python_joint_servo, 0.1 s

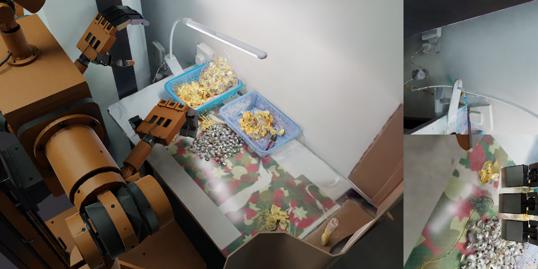R joints 89 -99 -129 -76 40 -18 -57, 332 56 42, -3 -1 -100, -91 41 2, 54, tips -131 -51 134, -154 -111 131, -131 -140 130, -108 -166 117. L joints -58 -107 -122 102 -158 -72 -25, 406 434 164, 57 2 -82, 54 75 39, 121, tips -132 38 143, -217 178 106, -192 209 104, -161 233 94. Camera -44 -709 1049, 37 53 -76, 82 -58 0
right.servo_j([1.545, -1.724, -2.256, -1.326, 0.698, -0.320, -1.000])
right.gripper.move(0.054)
right.move_thumb(-0.131, -0.051, 0.134)
right.move_index(-0.154, -0.111, 0.131)
right.move_middle(-0.131, -0.140, 0.130)
right.move_ring(-0.108, -0.166, 0.117)
left.servo_j([-1.008, -1.860, -2.127, 1.778, -2.749, -1.254, -0.444])
left.gripper.move(0.121)
left.move_thumb(-0.132, 0.038, 0.143)
left.move_index(-0.217, 0.178, 0.106)
left.move_middle(-0.192, 0.209, 0.104)
left.move_ring(-0.161, 0.233, 0.094)

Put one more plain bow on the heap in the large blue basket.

right.servo_j([1.559, -1.749, -2.242, -1.324, 0.686, -0.291, -1.029])
right.gripper.move(0.053)
right.move_thumb(-0.131, -0.052, 0.133)
right.move_index(-0.153, -0.110, 0.131)
right.move_middle(-0.131, -0.139, 0.130)
right.move_ring(-0.108, -0.165, 0.117)
left.servo_j([-1.012, -1.855, -2.130, 1.769, -2.753, -1.258, -0.444])
left.move_thumb(-0.131, 0.038, 0.143)
left.move_middle(-0.191, 0.209, 0.105)
left.move_ring(-0.160, 0.232, 0.094)
